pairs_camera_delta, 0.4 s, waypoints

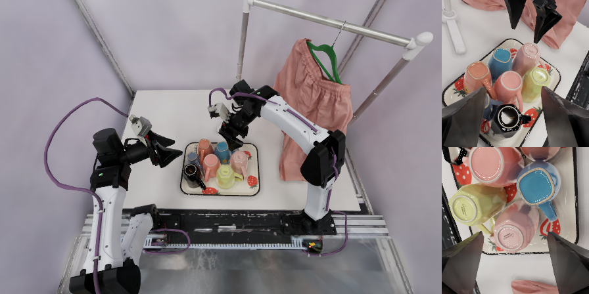R 45 -24 779, -52 49 71, 21 -72 66, 74. L -157 -2 665, 84 -38 38, 54 57 -62, 60. Camera 856, -3 -49 -87

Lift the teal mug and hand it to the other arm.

R: position x=-29 y=-11 z=+25 rotation rx=+10.5 ry=-5.0 rz=-11.7 grip=+1 | L: position x=+23 y=-31 z=-21 rotation rx=-3.3 ry=+13.3 rz=-10.9 grip=-1
